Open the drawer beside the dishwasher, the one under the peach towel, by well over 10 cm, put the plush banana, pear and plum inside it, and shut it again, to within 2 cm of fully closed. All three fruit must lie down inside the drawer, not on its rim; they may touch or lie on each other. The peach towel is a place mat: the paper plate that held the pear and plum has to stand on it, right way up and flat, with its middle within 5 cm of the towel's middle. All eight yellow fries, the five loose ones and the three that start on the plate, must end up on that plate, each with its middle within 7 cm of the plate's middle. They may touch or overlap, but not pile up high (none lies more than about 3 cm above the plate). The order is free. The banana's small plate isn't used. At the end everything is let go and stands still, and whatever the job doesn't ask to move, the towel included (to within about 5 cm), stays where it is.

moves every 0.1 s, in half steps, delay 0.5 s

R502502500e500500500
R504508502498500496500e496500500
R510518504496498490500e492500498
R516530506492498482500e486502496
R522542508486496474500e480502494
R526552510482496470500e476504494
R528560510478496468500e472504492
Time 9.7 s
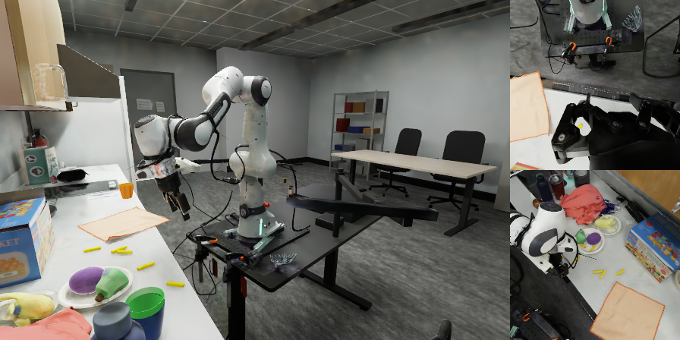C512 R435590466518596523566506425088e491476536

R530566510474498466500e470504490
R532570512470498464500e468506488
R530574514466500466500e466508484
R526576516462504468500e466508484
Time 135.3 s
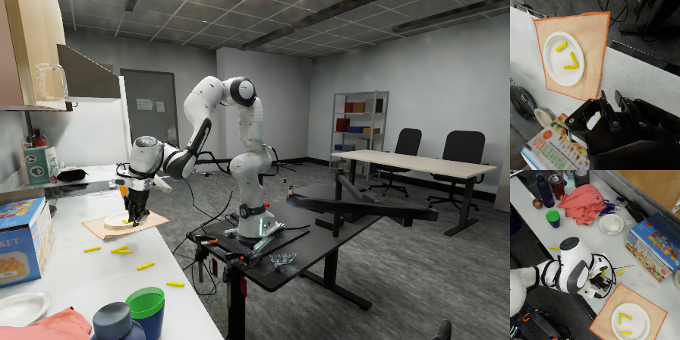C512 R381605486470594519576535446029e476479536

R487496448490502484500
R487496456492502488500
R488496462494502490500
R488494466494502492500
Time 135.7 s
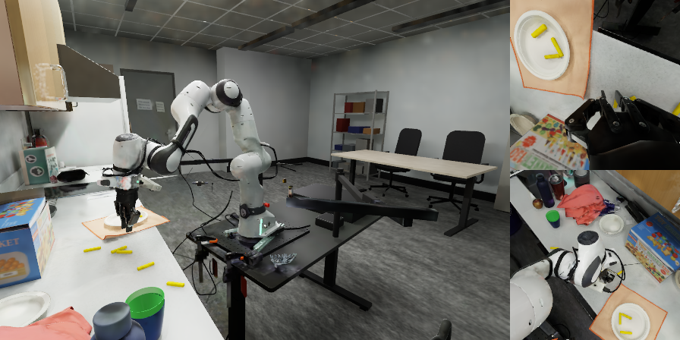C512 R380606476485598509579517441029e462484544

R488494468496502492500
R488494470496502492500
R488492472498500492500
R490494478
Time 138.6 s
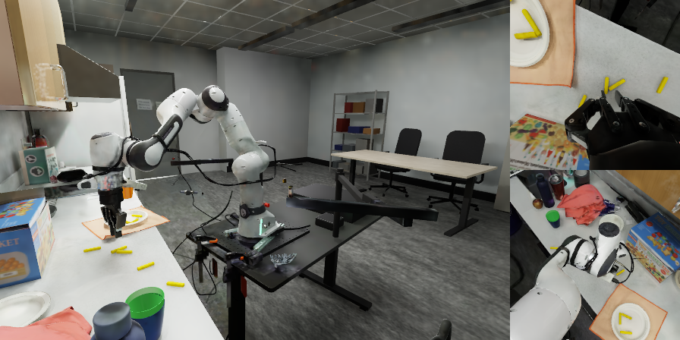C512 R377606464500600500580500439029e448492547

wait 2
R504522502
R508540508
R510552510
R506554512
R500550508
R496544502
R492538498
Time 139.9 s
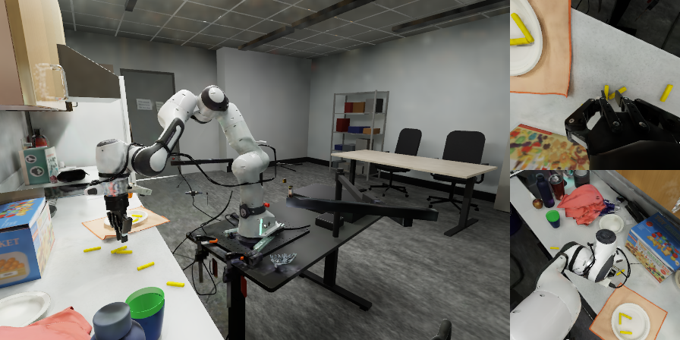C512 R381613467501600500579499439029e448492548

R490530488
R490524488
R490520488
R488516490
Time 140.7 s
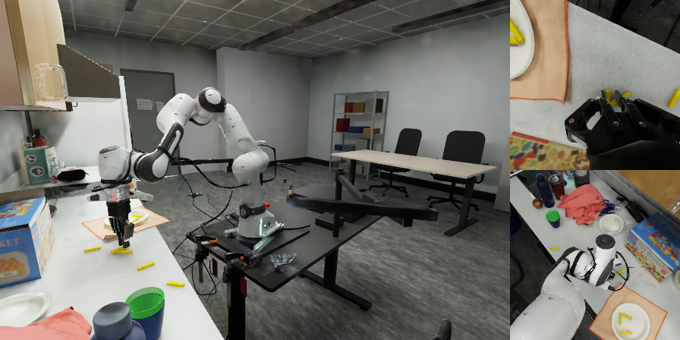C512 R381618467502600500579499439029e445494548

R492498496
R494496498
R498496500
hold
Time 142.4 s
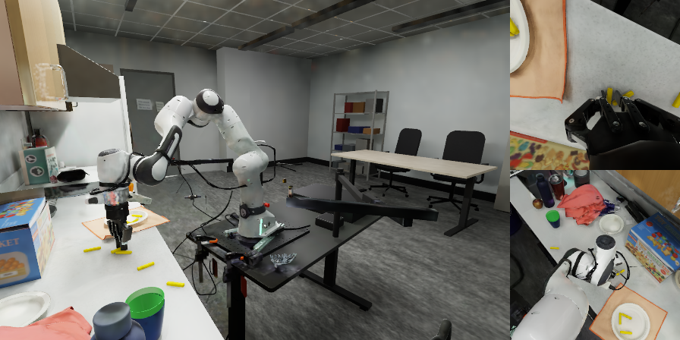C512 R380620466500600500580499439029e443496548

R500498500500500500474
R500498500500500500484
R500498500500500500491
R500498500500500500491
R500498500500500500491
hold
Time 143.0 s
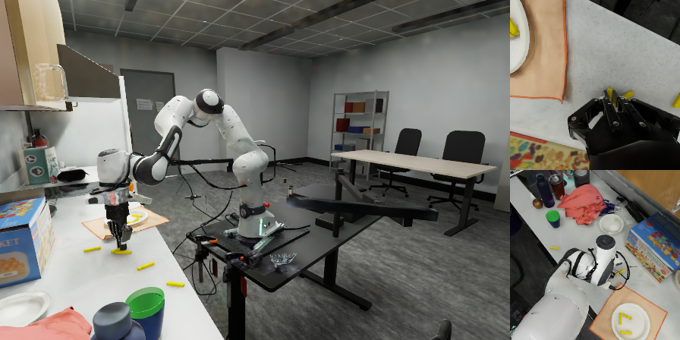C512 R380620466500600500580499439009e443496548

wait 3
R502484500
R502470502
R494438520
R486414540
R488430538
R492456530
R502484514
R510500504
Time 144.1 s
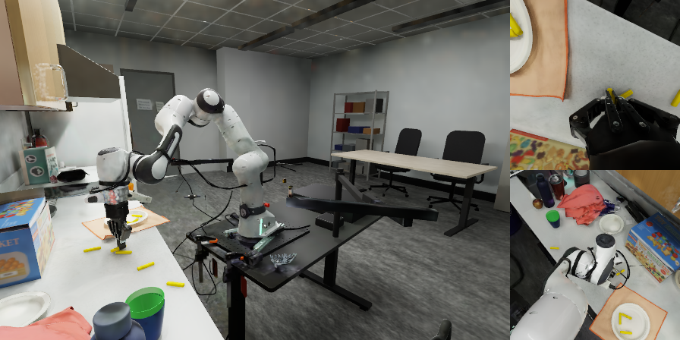C512 R379618466500600500580500439009e444495548

R512504500
R508504502
R506504502
hold
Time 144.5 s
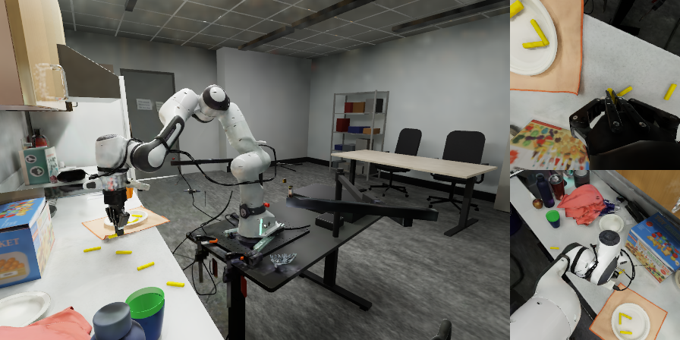C512 R376608470499600501579501439009e449491550

hold
hold
hold
hold
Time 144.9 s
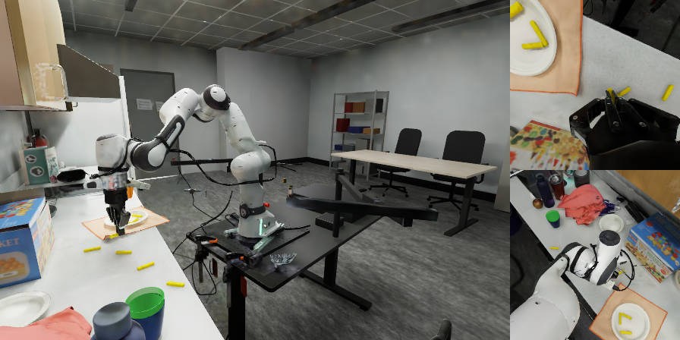C512 R378608471500600500580500439009e450491550

R494494500e506496500
R486480508496502504491e514490502
R472458522496504506491e528482506
R456432539494506510491e546472507
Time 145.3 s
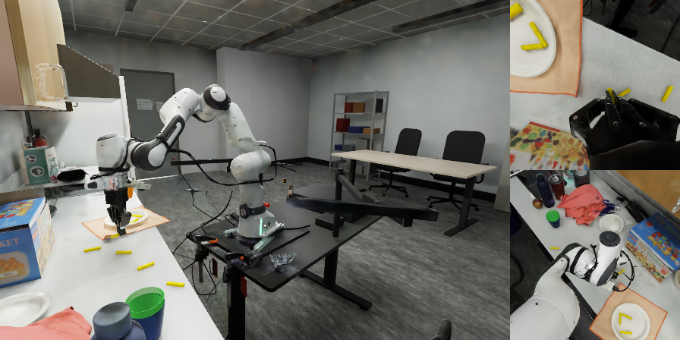C512 R378608471501600500580499439009e450490551

R445410555494508512491e564462503
R437394567496508514491e578456495
R435384577498508516491e590452481
R437380585500508518491e596454465
R441384589502506518491e599456447
R447396593506506516491e595464427
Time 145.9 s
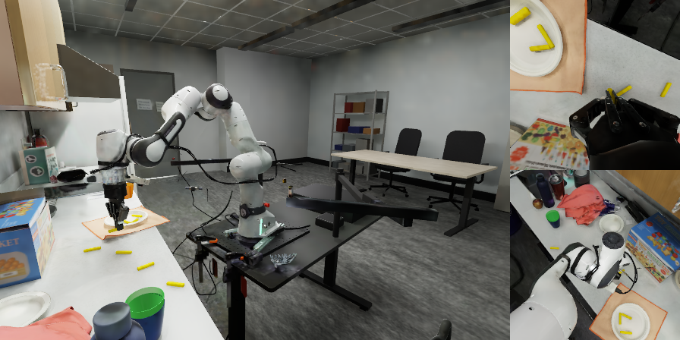C512 R374603474499600497578498438009e454489552

R451418595508506514491e583472407
R455442595512504512491e567484391
R459466593516504508491e548496379
R459494595516504504491e524510372
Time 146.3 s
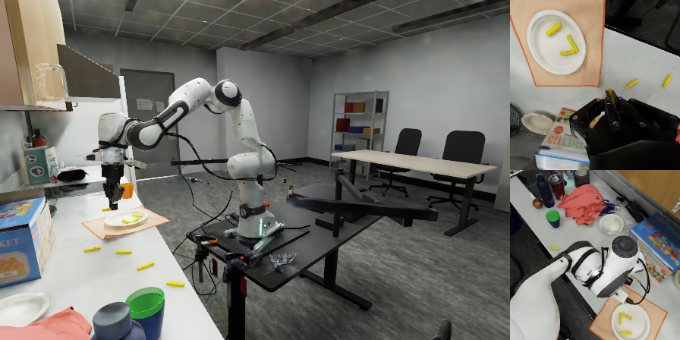C512 R365587484493599492575500434009e465483551

R459528597516504498491e498524366
R461558600516504494491e472536370
R465578598514504490491e452548379
R469594596512504488491e435556395
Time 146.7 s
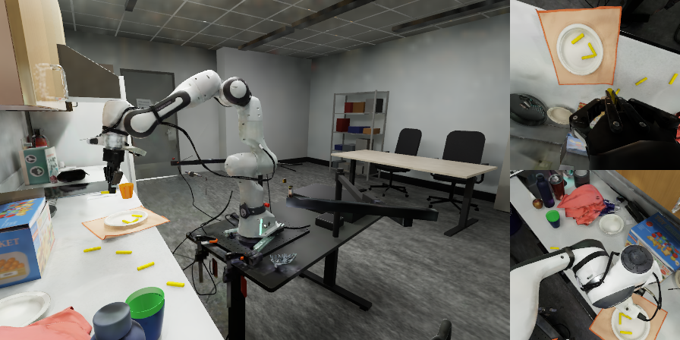C512 R358576498487599492573504432009e475479541

R473602590510504486491e425560411
R477602584506502484491e419562431
R481594574502502486491e423558449
R483578558500502488491e430552465
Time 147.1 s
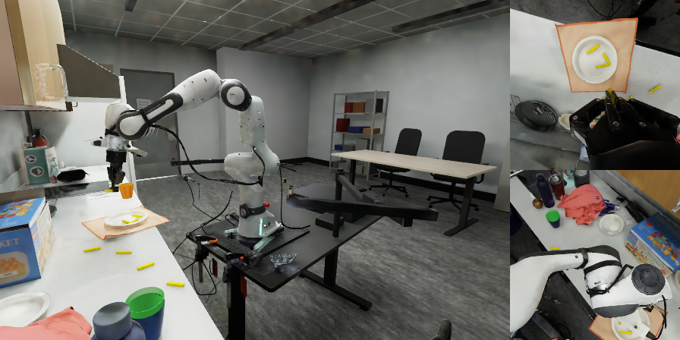C512 R354582513487599496572507430009e476481526

R484554540498502492491e446542477
R482528518498500494491e464528488
R480502498e480514494
R480484484
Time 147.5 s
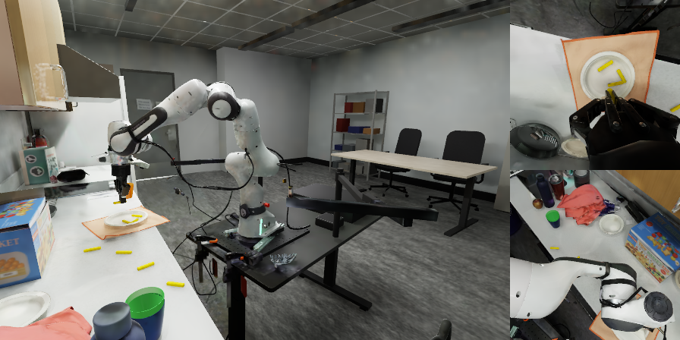C512 R353602530496600500569503428009e465489513

R480476478
R482472476494496502491
R482474478494498502491
R484474480
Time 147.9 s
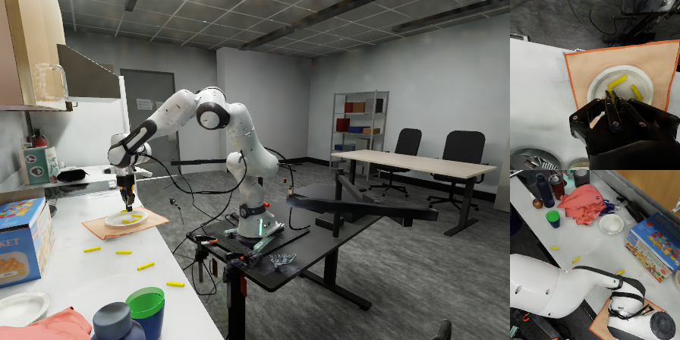C512 R353613539500600502568501427009e458495509

R486476484
R492482488
R498490494
R502494496
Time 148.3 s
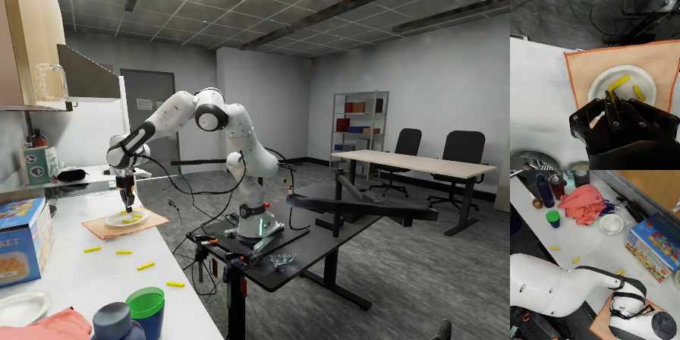C512 R353613538500600502568501427009e457496509

R504498498
R504500500
R504500500
R504502500
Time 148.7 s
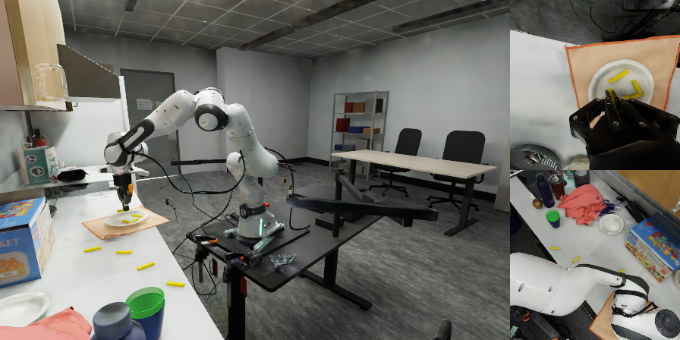C512 R350610536500600500569500428009e457496509

R504504500
R504504500
R504504500
R504502500
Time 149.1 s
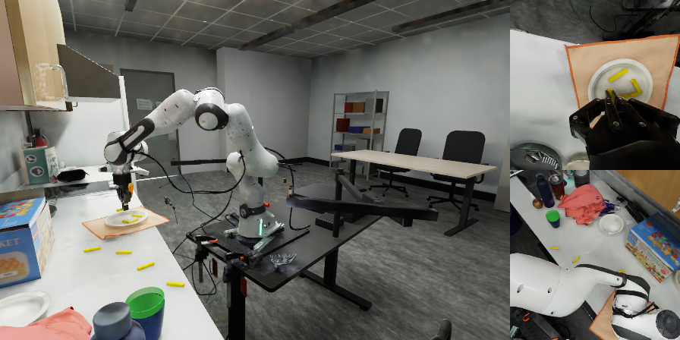C512 R350609536500600499569500427009e457495510

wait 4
R494512502
R490520504
R486524506
R484528508
R482528510
R482528510
R482530512
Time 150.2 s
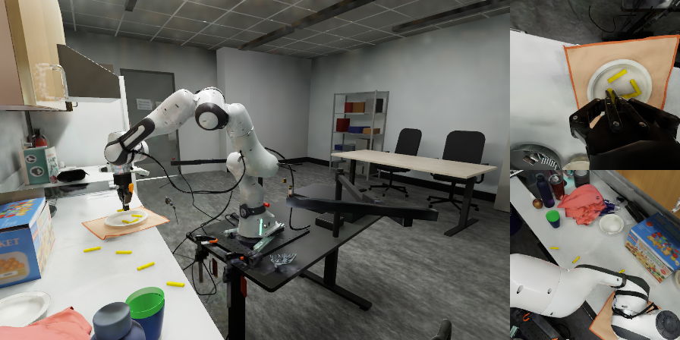C512 R351610535501600499569499428009e457495510

R480532512
R482530512504498502491
R482524512504496502491
R482518512504496502491
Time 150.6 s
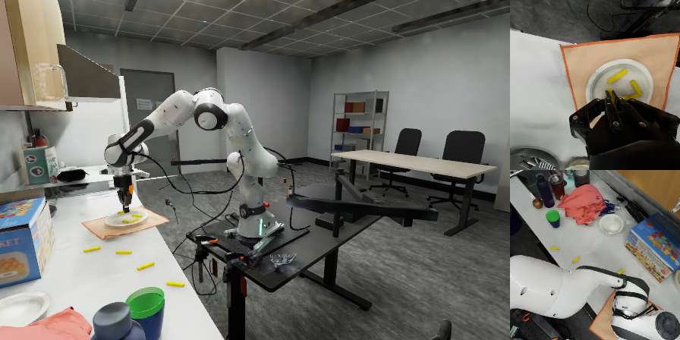C512 R351613535501600498568497427009e456496510

R480514512504496504491
R480512512504498504491
R480510510
R482512510
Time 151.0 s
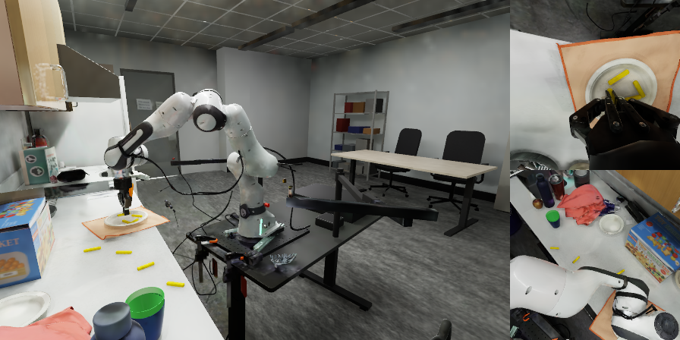C512 R351615535501600498568497427009e455497510

R484510510
R488508508
R490504504
R494500500
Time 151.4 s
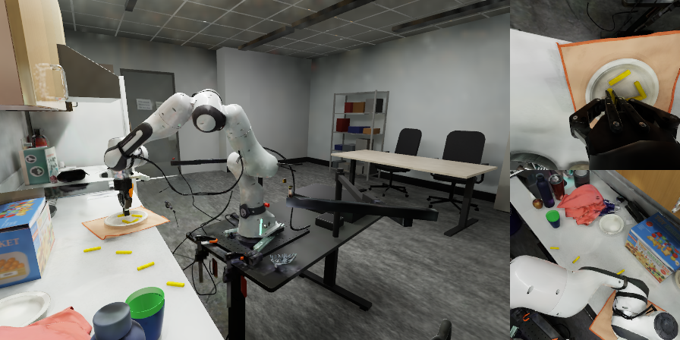C512 R351616535501600498568498427009e454498509

R498496498
R500496498
R502496498
R504498498
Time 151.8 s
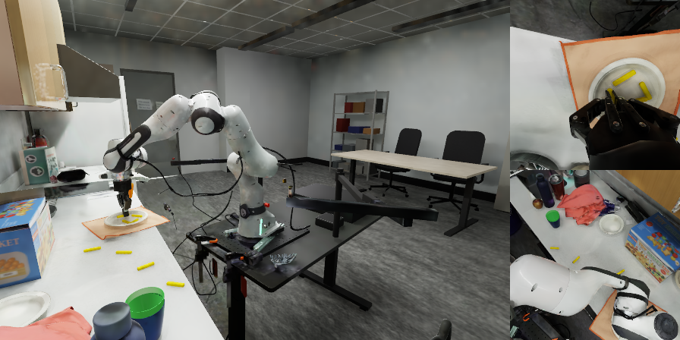C512 R349617537500600499569500427009e453499508

R504498498
R504498498
R504498498
R504498498
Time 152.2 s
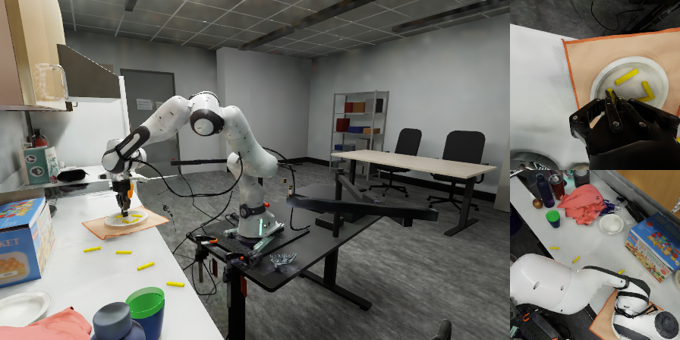C512 R348617537499600500569500428009e452500508

R504498498
R504498498
R504498498
R504498498
R504498498
R504498498
R506500498
R506500500
R506502500
R504502500
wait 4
R500500500500500500514
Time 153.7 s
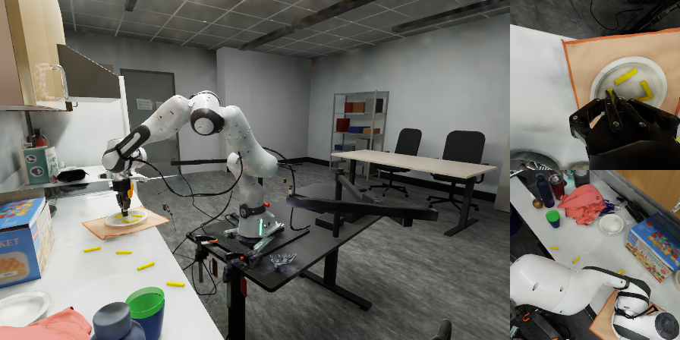C512 R349617537500600499569500427009e453499508

R500500500500500500512
R500500500500500500512
hold
hold
hold
